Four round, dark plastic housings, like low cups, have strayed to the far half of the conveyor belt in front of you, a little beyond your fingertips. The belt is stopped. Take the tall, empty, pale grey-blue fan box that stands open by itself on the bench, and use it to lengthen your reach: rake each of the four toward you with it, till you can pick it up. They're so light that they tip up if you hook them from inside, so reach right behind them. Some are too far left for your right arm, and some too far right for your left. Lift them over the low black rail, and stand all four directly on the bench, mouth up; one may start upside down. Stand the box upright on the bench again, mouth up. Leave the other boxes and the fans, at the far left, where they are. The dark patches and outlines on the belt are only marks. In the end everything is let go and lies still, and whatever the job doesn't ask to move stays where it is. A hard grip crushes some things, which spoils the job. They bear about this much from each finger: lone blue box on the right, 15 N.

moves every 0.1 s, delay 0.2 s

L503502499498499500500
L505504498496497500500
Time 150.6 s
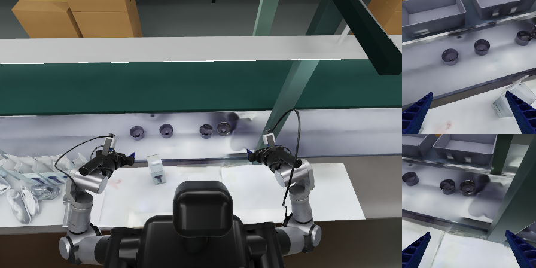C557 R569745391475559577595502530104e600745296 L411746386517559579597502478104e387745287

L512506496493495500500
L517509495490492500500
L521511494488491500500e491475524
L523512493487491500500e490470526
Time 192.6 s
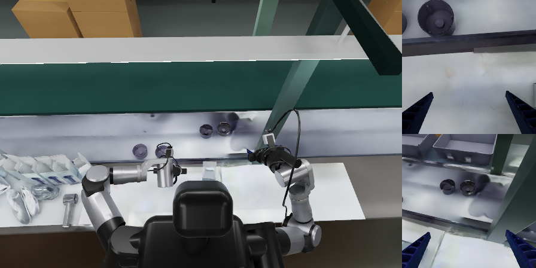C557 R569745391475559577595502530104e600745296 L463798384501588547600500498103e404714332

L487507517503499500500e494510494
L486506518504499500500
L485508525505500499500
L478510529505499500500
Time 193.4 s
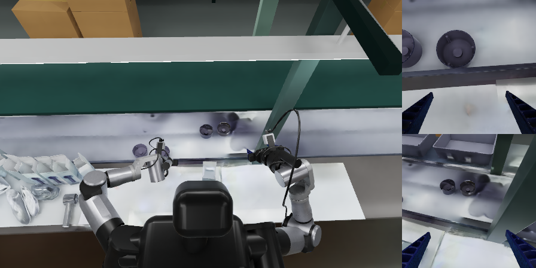C557 R569745391475559577595502530104e600745296 L451804402501581558600500498103e401719329

L489505513502500501500
L492504510502500500500
L494504508
L495503507501499500500
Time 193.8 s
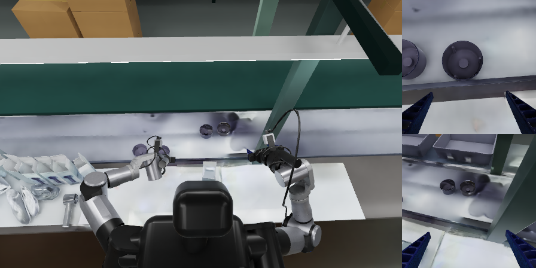C557 R569745391475559577595502530104e600745296 L446806409502579562600500498103e401721328

L496502506e500506498
L497501504501500500500e499506497
L496501504
L497501505501500500500
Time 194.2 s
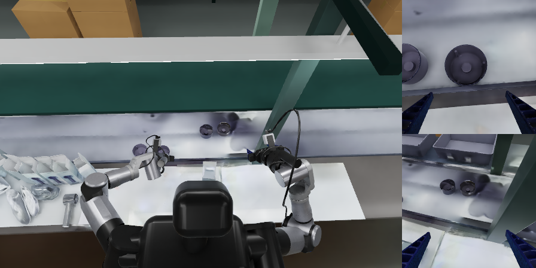C557 R569745391475559577595502530104e600745296 L445808411501578563600500498103e401722328

L497501505
L498500503
hold
hold
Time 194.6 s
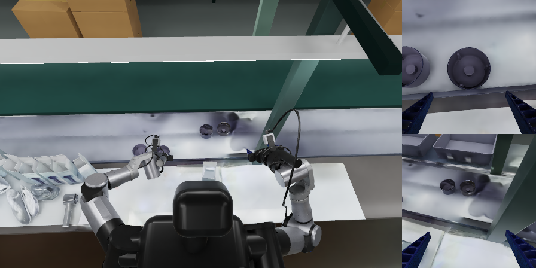C557 R569745391475559577595502530104e600745296 L443808413501577564600500498103e401723328

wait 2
L501506505501500499500
L501513510
L500523515
L499527519
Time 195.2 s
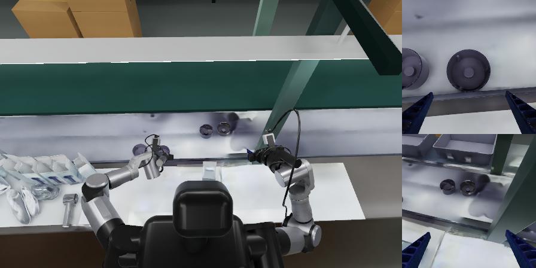C557 R569745391475559577595502530104e600745296 L444810414502577564600500497103e403724328

L499530520
L498529520501498500500
L497523517
L496519513
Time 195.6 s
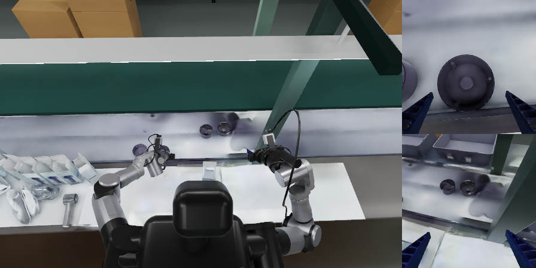C557 R569745391475559577595502530104e600745296 L445820422503576565600499497103e412730331

L497513510
L499508509
L499503506500500501495
L499500502500500500495
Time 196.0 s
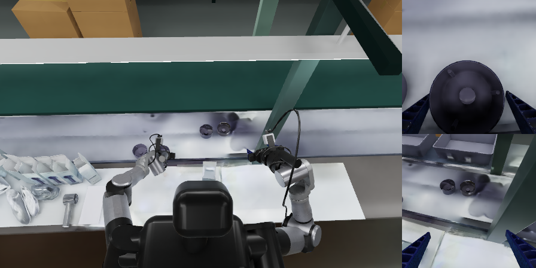C557 R569745391475559577595502530104e600745296 L444828427502576565600499498103e421735332

L500498501500500500492
L500499500500500500492
L502500500500500500492
L502500500500500500492
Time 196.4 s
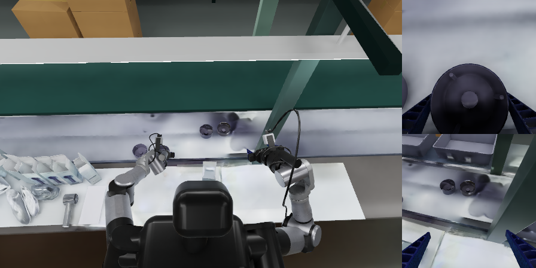C557 R569745391475559577595502530104e600745296 L443828428501576565600499498095e423736332

L501499500500500500492
L499499501500500500492
L500499501500500500492
L500500500500500500495
